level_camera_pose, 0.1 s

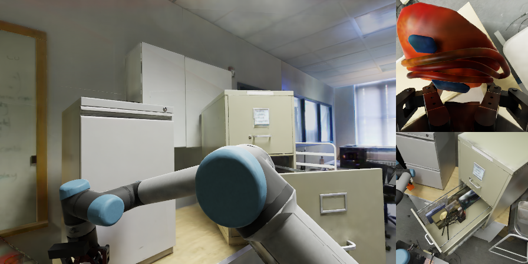R -349 422 610, 4 98 18, -100 5 -6, 56. Camera 539, 0 -3 100, 100 2 0
R413605403504598518400505494056

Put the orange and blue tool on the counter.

R413606402504598518400505494016
